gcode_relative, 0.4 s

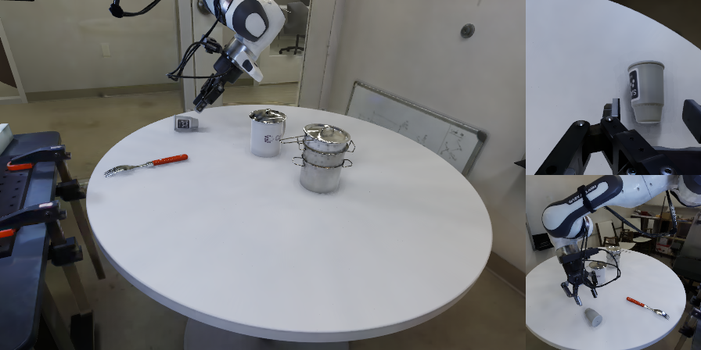R 540 286 73, -64 11 -76, 20 98 -3, 61. Camera 311 -599 393, 39 76 -52, 90 -43 6

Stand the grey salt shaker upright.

G91 G1 X0.7 Y-0.1 Z-0.2 A0.0 B0.1 C0.2 S60.6
